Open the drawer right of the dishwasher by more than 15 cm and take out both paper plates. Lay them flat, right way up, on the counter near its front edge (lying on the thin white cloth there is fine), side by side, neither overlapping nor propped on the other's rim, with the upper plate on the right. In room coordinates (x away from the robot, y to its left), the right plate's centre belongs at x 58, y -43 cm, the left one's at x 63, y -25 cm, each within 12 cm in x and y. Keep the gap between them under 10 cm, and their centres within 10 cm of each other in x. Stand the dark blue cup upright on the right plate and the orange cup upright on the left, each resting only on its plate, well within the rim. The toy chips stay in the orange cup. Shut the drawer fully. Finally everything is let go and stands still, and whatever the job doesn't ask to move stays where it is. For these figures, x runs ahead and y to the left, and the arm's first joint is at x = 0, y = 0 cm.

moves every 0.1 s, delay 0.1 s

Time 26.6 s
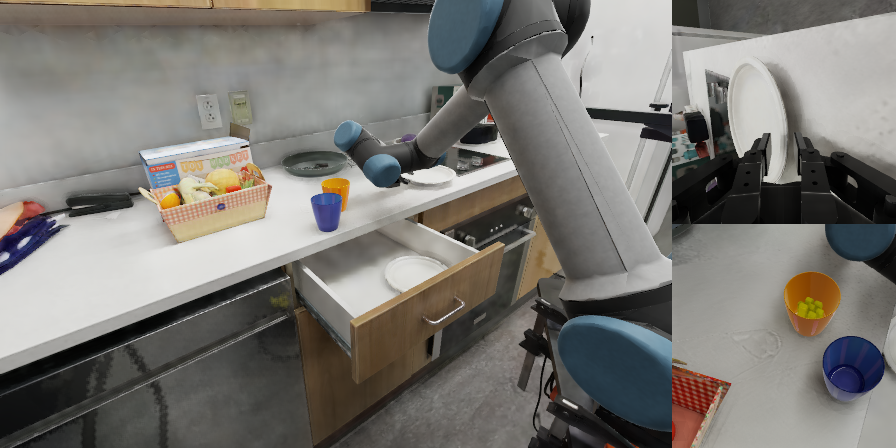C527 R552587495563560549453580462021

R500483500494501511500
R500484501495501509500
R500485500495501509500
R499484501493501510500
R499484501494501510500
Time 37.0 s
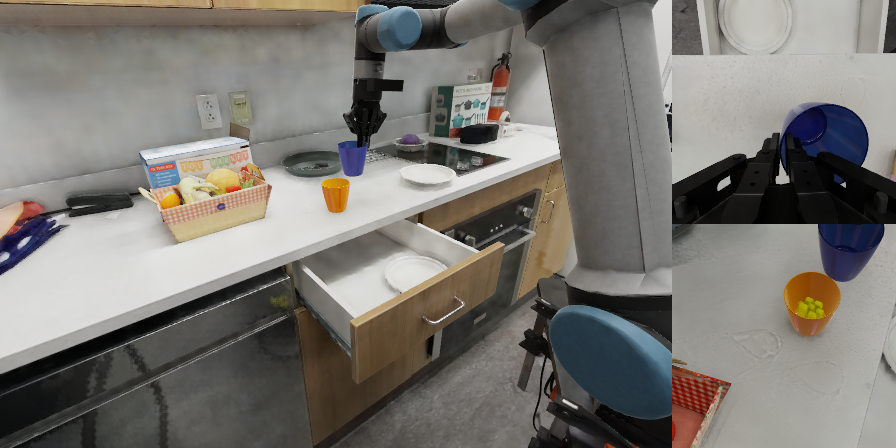C527 R520557472491599494418489444005

R614525595
R602522583
R599523564
R594523550
R596523549
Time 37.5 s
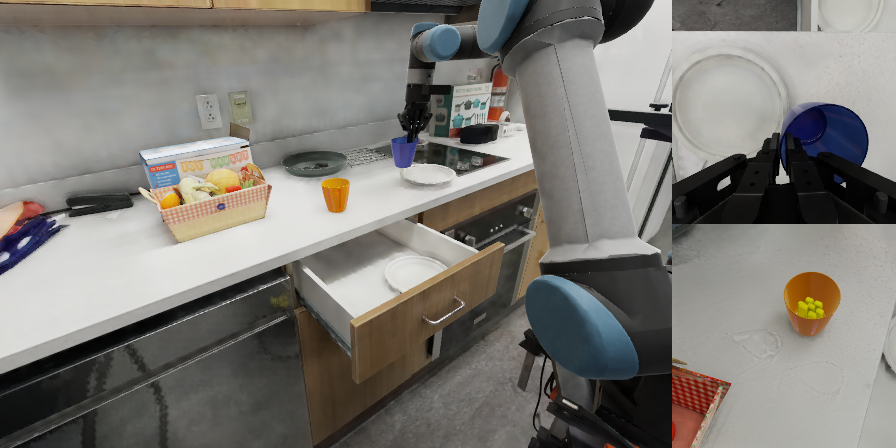C527 R562565507491599495418490444005

R545514519
R511507504
R501504500
R500504500
R500504499
R500504499
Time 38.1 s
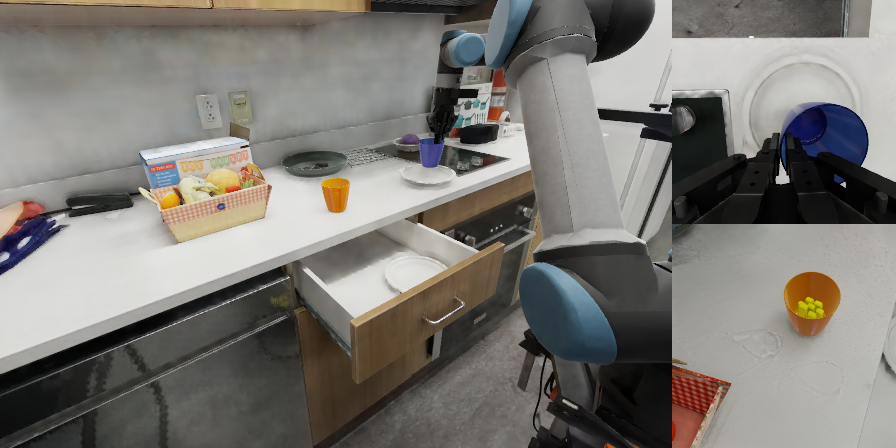C527 R580569516492599494418490444005

R500503500
hold
hold
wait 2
R499505499
R497510499
